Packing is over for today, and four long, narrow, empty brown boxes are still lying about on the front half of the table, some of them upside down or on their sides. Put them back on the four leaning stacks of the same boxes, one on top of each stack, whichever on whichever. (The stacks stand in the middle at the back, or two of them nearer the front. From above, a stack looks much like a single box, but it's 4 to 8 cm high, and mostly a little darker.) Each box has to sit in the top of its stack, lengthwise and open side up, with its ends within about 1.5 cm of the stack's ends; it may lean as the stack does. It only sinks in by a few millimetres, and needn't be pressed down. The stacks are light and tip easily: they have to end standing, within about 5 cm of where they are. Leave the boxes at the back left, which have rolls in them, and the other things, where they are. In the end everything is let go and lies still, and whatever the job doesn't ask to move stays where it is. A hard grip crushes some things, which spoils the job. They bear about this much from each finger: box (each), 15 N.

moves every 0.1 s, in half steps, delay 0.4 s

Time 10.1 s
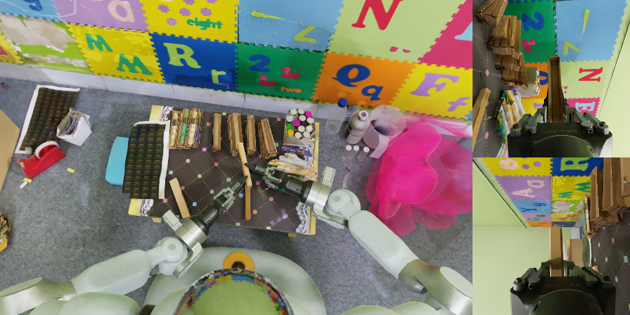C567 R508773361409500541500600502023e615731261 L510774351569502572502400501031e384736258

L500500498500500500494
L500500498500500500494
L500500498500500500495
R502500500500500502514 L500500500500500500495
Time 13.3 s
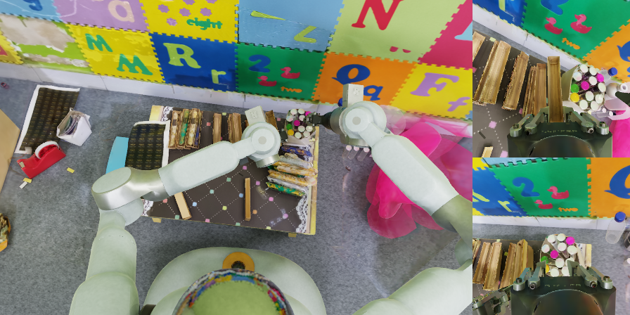C567 R557770396475585546597526504036e623696285 L534783387523587544591465521024e433726319

Re503474508 L477536512
Re503464510 L485546507
R504498502 L494540501e494500499
L498530496e496494502
L500510500
Re501476506
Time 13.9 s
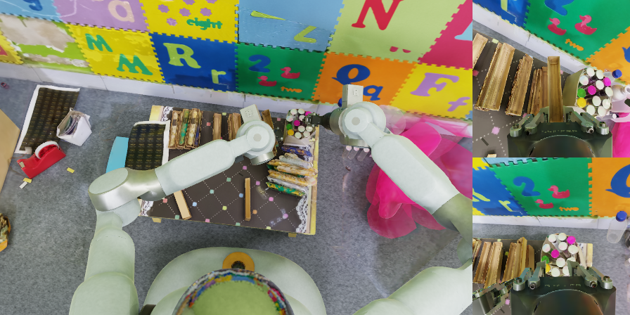C567 R557770395475585546597526505036e623694286 L531789389524587543591464521024e432726319

Re501470508 L500500500500500500516
L500500500500500500516
L500500500500500500512
hold
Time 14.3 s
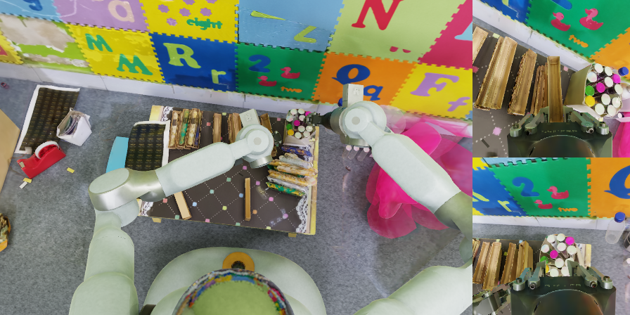C567 R557770396475585546596526504036e623692286 L531792389523587543591465521024e431726319

R480508500e492472519 L495482490
R460514502e485474530 L488462481e476482506
R420528503 L480450454500506502500e460478504
R388540506 L470452432501512508500
